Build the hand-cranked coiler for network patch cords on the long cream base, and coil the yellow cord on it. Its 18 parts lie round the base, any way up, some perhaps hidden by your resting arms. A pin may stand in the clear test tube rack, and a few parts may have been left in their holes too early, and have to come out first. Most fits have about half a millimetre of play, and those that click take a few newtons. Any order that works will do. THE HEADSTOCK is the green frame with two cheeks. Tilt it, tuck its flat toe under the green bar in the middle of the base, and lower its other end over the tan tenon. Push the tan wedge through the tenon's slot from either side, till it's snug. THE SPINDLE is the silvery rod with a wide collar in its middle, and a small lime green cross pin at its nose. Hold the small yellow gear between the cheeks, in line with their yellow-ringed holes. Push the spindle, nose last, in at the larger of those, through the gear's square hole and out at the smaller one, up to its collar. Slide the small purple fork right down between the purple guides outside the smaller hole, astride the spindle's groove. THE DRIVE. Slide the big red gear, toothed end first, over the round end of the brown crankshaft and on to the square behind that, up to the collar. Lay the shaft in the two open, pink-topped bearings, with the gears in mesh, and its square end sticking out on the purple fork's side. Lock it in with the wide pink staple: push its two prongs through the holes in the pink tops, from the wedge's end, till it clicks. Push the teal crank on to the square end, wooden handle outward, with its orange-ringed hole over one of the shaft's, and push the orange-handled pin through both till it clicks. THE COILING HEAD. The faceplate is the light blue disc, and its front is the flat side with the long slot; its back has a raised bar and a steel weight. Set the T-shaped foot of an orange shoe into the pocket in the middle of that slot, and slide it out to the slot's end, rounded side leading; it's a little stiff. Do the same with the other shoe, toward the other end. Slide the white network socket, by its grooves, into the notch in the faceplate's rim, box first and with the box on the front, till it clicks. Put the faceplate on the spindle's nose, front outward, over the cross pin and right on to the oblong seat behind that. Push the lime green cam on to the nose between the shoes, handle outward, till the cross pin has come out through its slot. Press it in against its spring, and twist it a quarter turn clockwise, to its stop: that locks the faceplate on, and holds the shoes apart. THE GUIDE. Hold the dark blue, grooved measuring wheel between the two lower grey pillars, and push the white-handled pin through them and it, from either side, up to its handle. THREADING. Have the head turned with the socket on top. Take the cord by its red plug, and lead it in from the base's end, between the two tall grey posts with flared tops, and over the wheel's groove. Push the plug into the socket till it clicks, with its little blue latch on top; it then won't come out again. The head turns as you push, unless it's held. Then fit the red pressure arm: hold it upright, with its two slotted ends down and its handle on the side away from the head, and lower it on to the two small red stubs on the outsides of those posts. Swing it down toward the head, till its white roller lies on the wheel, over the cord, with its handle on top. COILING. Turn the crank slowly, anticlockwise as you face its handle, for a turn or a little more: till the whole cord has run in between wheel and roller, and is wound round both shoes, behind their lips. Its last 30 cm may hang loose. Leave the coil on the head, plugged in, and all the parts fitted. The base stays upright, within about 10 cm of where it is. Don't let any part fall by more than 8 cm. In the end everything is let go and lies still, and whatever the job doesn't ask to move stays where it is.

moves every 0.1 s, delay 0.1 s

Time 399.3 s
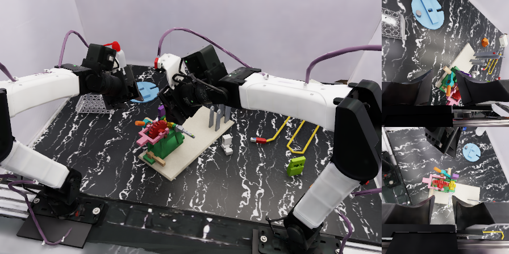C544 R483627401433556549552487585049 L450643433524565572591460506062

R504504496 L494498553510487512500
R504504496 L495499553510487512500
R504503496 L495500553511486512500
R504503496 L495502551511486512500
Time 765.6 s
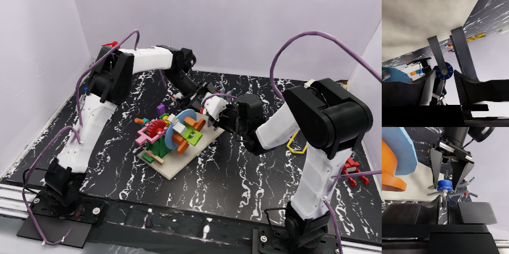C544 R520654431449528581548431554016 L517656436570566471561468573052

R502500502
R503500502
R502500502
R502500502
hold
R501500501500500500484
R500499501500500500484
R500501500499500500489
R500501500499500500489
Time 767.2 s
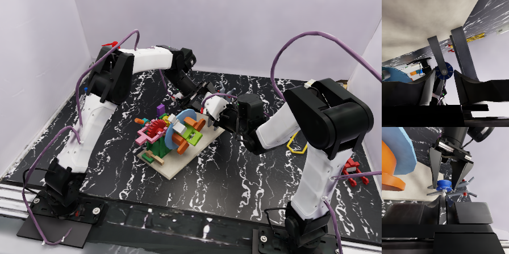C544 R520654431449528581547430554012 L517656436570566471561468573052

R497501500
R496501499
R497500500
R497499501
R498499502
R498499503
R498500503
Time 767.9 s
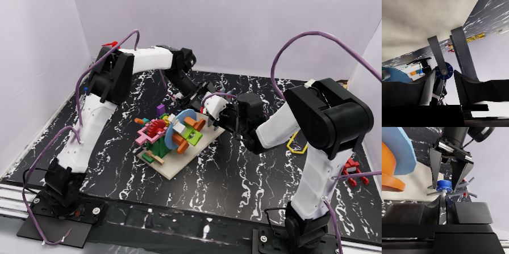C544 R520654431449529581547431555012 L517656436570566471561468573052

R498501503
R497501502
R497501502
R497501502
R497500502
R497500502
R496500502
R497500502
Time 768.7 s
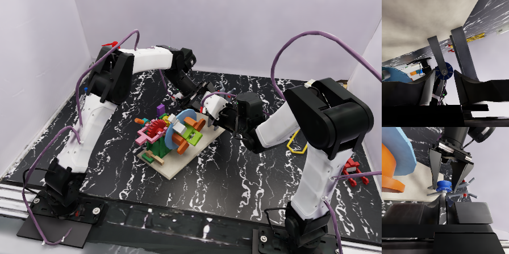C544 R520654431449529581547431555012 L517656436570566471561468573052

R498500501
hold
R498500501
hold
R498500501
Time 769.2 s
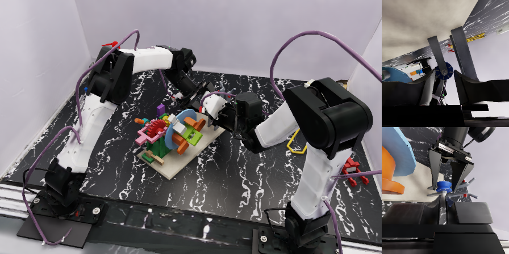C544 R520654432450529581548431554012 L517656436570566471561468573052

hold
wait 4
R499500500500499500522
R500501500500500500522
R500501500500500500520
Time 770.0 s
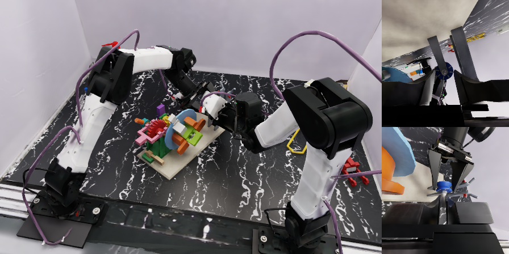C544 R520654432450529581548431554022 L517656436570566471561468573052

hold
R501497499
R502497499
R501497499
R502497499
R502497499
R502498499
R502498499
R502498499
R502498499
R502498499
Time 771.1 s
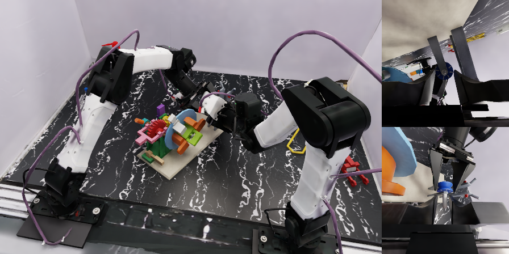C544 R519655432449530581548431555033 L517656436570566471561468573052

hold
R501501499
R501503499
R501504499
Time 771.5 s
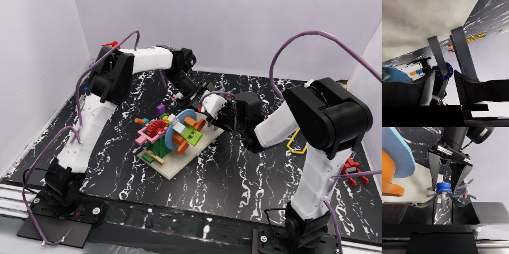C544 R519653432449528581548431554033 L517656436570566471561468573052

R501504499
R508504486496500498500 L489493502499500501500
R516503474493500497500 L477486504498500502500
R519491470492501497500 L469478509500500500500
R518479474492501498500 L464469517504499497500
R513481484490503501500 L458465519509498494500
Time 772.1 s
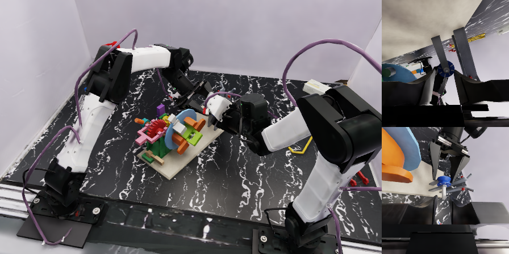C544 R524647425450529582548431554033 L512655438569565470561469573052

R510491490486505503500 L456460517512498492500
R506498497484506505500 L459456512515498490500
R505500501483508508511 L459455508516498490500
R507500503484509510511 L458460505517498490500
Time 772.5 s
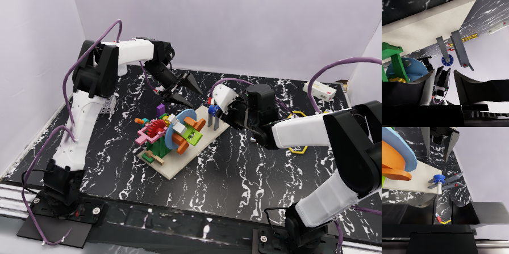C544 R526643422452534581552437557034 L500650442573564476556463574052

R507501504485510511508 L459465504517498491500
R507503504485510511500 L457468502518498491500
R506504504485510511500 L456469501519498491500
R506505504485510511500 L457470498519498492500
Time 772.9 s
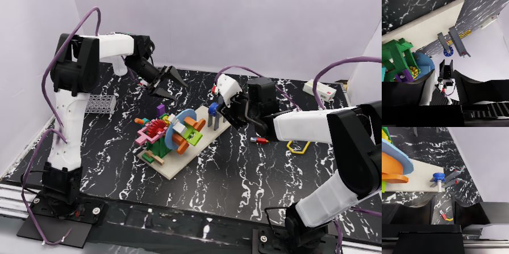C544 R527643423455540580562450560044 L487644443577562486551453572052

R507508505484511511500 L457471496520497492500
R507512504484511511500 L456474493521497493500
R507514504483511510500 L458476491521497493500
R507514503483511510500 L459481488522497494500
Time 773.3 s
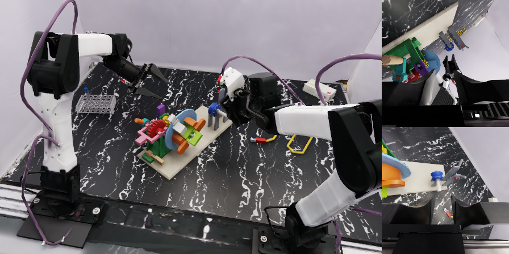C544 R530644424459545579574465558044 L472639440581558499544440567052

R507513503483512510500 L461485484523497495500
R507511503485512510500 L463489480522497497500
R507512502485513510500 L466493477520497497500
R507512502485513510500 L468496475518498498500
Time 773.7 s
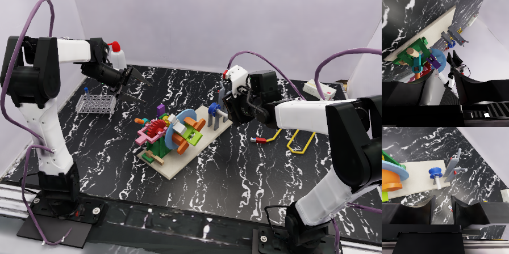C544 R531646424462551577581478554044 L461639434582556510539431561052

R507510503485513510500 L469502472515498498500
R506508503488510507500 L478500480513500499500
R507508502487512507500 L489508479505503499500
R507509501485513508500 L498516477498506500500
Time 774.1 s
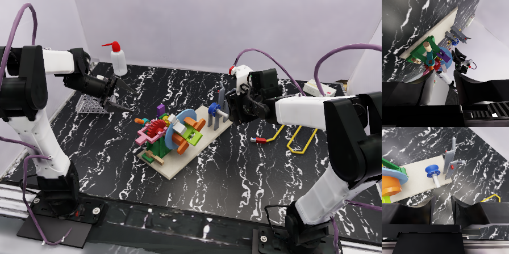C544 R533648424465555576588490547044 L453641426582554518537426556052

R507509502486513508500 L501519476495506500500
R509510502485515509500 L505522476490507500500
R510511500483517511500 L510524478487509500500
R511511500481519512500 L509518484490507500500
